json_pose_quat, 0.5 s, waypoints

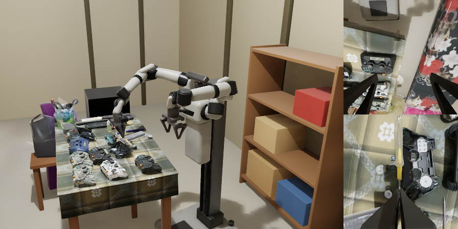R 479 -115 75, -2 43 -90, 100 -7 -5, 2. L 390 271 211, 0 0 -100, -1 100 0, 89. Base. Camera 1159 1435 816, -51 -79 -34, -84 55 0
{"right": {"position": [0.479, -0.115, 0.075], "rotation": [0.167, -0.717, -0.662, -0.143], "gripper": 0.002}, "left": {"position": [0.390, 0.271, 0.211], "rotation": [0.002, 0.003, -1.000, 0.001], "gripper": 0.089}, "base": [0.000, 0.000, 0.000]}

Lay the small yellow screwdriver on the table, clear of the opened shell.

{"right": {"position": [0.389, -0.101, 0.066], "rotation": [0.156, -0.718, -0.660, -0.156], "gripper": 0.000}}
